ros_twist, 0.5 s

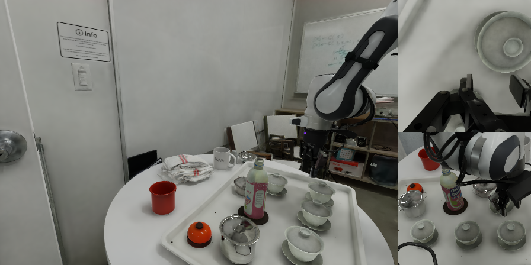R 524 -154 117, 0 0 -100, -66 75 0, 46. Camera 425 611 435, 61 -75 -26, -77 -64 2

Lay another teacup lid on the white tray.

twist: {linear: {x: -0.040, y: -0.009, z: -0.018}, angular: {x: -0.01, y: 0.00, z: -0.19}}
gripper: {position: 0.046}
